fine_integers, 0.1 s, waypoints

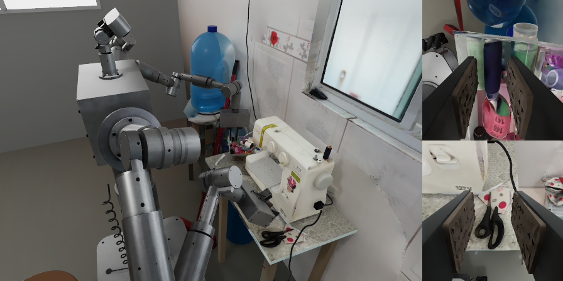R 338 -368 177, 73 0 -68, 0 -100 0, 28. L 495 215 55, -1 1 -100, 94 -35 -1, 22. Camera -45 -804 821, 31 77 -56, 93 -38 0
33791,-36806,17687,-28793,-24,-12522,2756,49543,21545,5486,-25679,-17909,88,2227

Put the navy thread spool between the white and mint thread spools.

33741,-36811,17697,-28813,-74,-12525,2718,49553,21536,5347,-25625,-18055,-37,2117
